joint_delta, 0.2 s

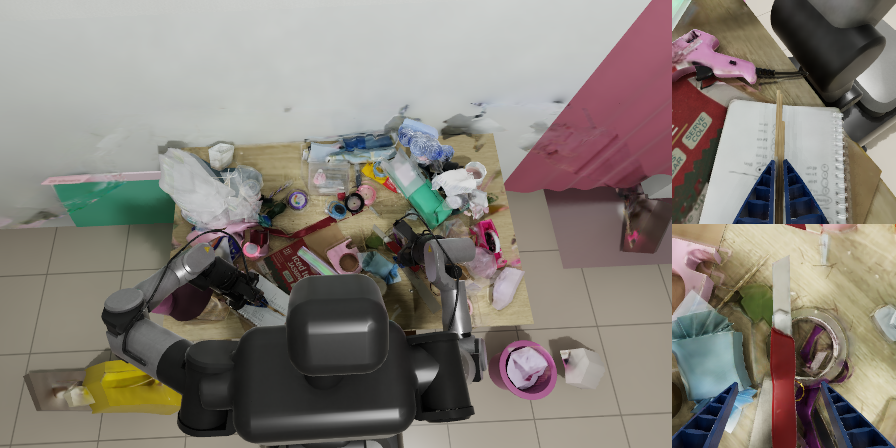R joints -9 -25 -7 -105 140 -86 52, 374 -256 75, 32 28 -90, 67 -74 0, 70. L joints -42 64 -69 -82 -57 -64 27, 228 198 61, -35 -60 -72, -87 50 0, 6. Camera -19 -33 1363, 36 -1 -93, -5 -100 -1

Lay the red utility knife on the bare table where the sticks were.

R497463546527478550527478 L500500500500500500500494
